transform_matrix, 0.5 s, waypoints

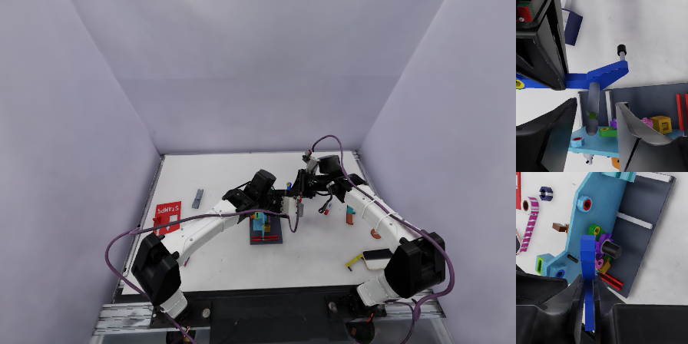R 359 -100 208, 42 65 -63, 23 -75 -62, 10. L 314 -64 206, 20 -76 -62, -87 15 -47, 41. Camera -55 41 878, 62 -2 -79, -4 -100 0
right matrix: 0.878 0.226 0.422 0.359 -0.117 -0.753 0.648 -0.100 0.464 -0.618 -0.634 0.208; gripper: 0.010
left matrix: -0.446 -0.871 0.203 0.314 -0.636 0.149 -0.758 -0.064 0.630 -0.467 -0.620 0.206; gripper: 0.041

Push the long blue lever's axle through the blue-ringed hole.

right matrix: 0.878 0.227 0.422 0.359 -0.117 -0.753 0.648 -0.100 0.464 -0.618 -0.634 0.207; gripper: 0.000
left matrix: -0.436 -0.873 0.219 0.318 -0.644 0.133 -0.753 -0.076 0.628 -0.469 -0.621 0.200; gripper: 0.040
